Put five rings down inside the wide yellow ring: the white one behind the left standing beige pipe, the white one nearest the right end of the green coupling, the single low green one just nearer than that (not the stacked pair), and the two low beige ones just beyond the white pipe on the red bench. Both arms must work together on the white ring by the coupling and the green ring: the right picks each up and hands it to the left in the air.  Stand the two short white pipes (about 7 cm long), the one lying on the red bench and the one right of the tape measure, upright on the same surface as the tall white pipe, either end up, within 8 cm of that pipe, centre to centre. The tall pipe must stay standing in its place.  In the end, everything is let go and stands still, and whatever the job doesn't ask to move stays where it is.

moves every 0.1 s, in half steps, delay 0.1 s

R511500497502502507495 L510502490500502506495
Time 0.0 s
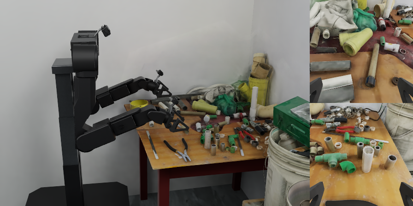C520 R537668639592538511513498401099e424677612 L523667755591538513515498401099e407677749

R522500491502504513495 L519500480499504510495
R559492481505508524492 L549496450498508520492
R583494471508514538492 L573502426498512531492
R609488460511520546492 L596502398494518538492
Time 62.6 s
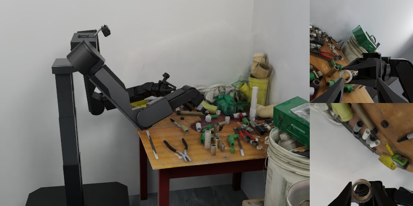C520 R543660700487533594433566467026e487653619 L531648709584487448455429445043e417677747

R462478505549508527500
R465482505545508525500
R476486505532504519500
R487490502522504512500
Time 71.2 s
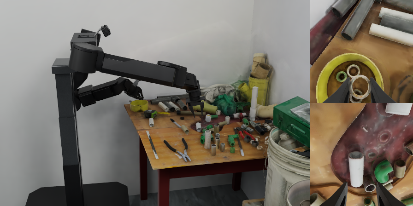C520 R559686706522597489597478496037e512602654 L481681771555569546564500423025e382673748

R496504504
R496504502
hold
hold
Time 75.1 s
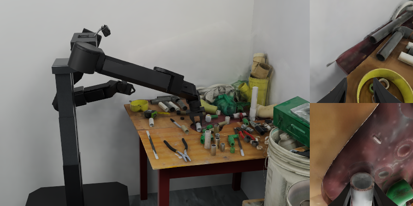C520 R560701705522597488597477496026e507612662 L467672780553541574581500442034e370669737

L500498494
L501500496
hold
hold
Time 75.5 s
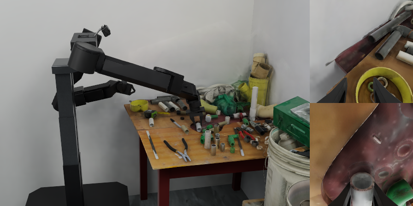C520 R560701705522597488597477496026e507611662 L467672779554541574581500441034e370669737

hold
R500490500
R500482500501498501500
R499458504
R507432496
R511418483515506492500
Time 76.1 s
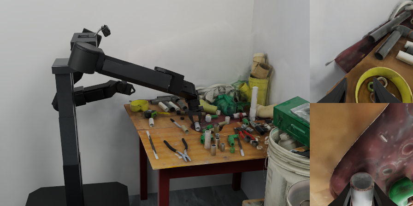C520 R558698705521597487598478497026e509610658 L467672779554541573581500441034e370669737

R505420474526510486500
R483444445539512485500
R477456434549516477500e497524305
R469460427553516476500e474542306
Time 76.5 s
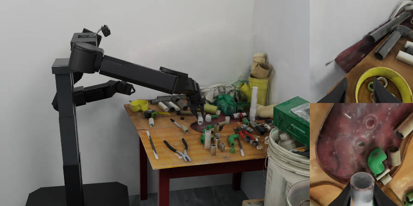C520 R562684697534594502592467480026e513606633 L467672779554541573581500441034e370669737

R454472429557518480500
R460474429553518476500
R464468433554518477500
R471470426553522476500
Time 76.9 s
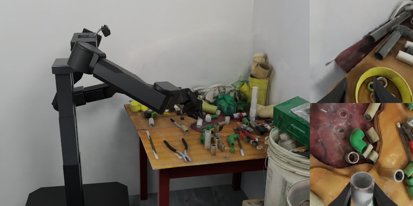C520 R559678681554579529580463452026e505615600 L467672779554541573581500441034e370669737

R473476420553524476500
R473484417553522476500
R476486417550524476500e406556419
R480490413550526476500e405556435
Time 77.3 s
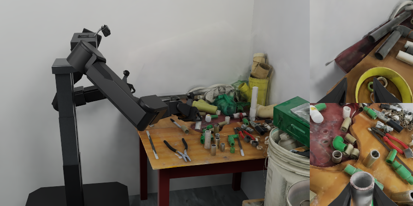C520 R556674666574551544563473427026e489625580 L467672779554541573581500441034e370669737

R482492414553526476500
R485498411549526480500
R489498413545526479500
R495520441528518488500
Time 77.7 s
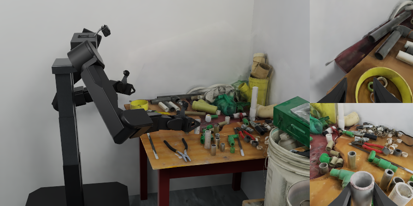C520 R552672651588518544546493411026e473635571 L467672779554541573581500441034e370669737

R502546463511512497500
R508544480503506500500
R508532494
R503516503
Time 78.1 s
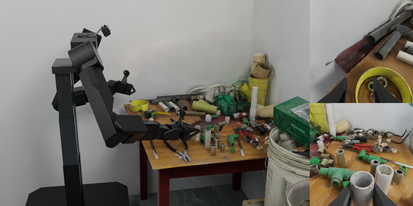C520 R552677644591510540540499408026e467639570 L467672779554541573581500441034e370669737

R503510503e496512507
R500506503
R503504503
R503502503
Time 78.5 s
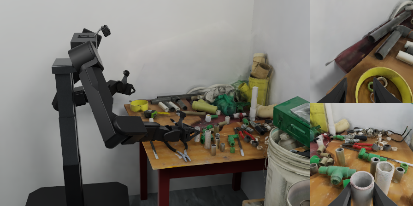C520 R552678644591511540540500408026e467640570 L467672779554541573581500441034e370669737

R503502503
R503500503
hold
hold
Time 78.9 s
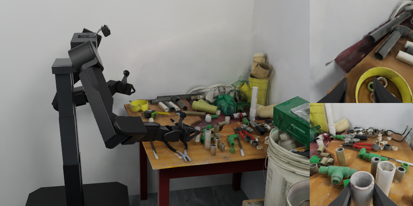C520 R552679644591511539540500408026e467640571 L467672779554541573581500441034e370669737

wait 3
R499504501
R499508501
R499518501
R496528502
R494532500
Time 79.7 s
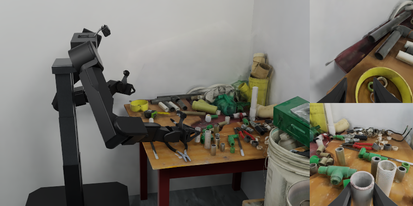C520 R552680644591510539539501408026e467641571 L467672779554541573581500441034e370669737

R493532502
R494524503
R494520503
R493516502
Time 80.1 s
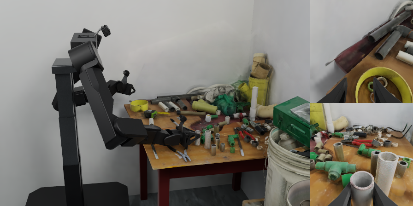C520 R553684644592510539539501408026e467643573 L467672779554541573581500441034e370669737

R493516502
R492512503
R493510504
R492508506499498501523
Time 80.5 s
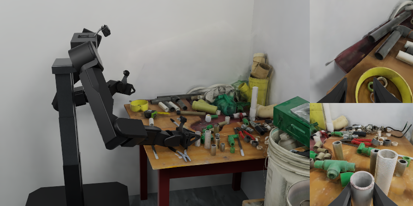C520 R553685644592510538539501408026e467643573 L467672779554541573581500441034e370669737

R492508506499498501523
R493508504499500501515
R494506503
R496502504
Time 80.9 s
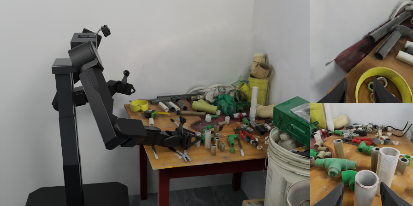C520 R552685644592511539539500408047e467643573 L467672779554541573581500441034e370669737

hold
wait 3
R493498496
R487494493
R466486487
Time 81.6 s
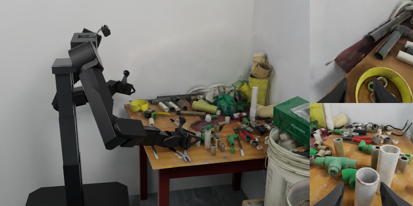C520 R551686644592511538538500408047e466643573 L467672779554541573581500441034e370669737

R453476477
R434450462
R425426460497500500500
R430428514486488506500
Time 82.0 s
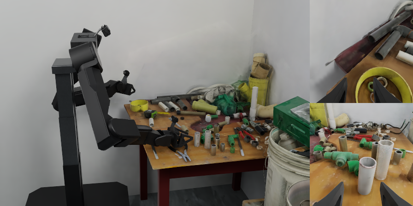C520 R540683641592513538538500407047e461641568 L467672779554541573581500441034e370669737

R443442564475478512500e510476487
R453462612469472518500e545498523
R457472630464472521500
R459476646465468522500
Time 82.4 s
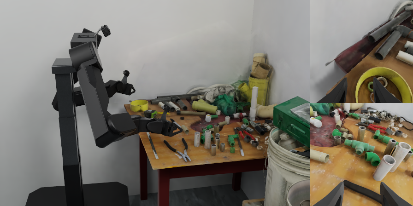C520 R529678651583536542550483415047e463636566 L467672779554541573581500441034e370669737

R458476644465466522500
R459480629461468521500
R460482624461468521500e587506601
R460482619464468521500e581500606
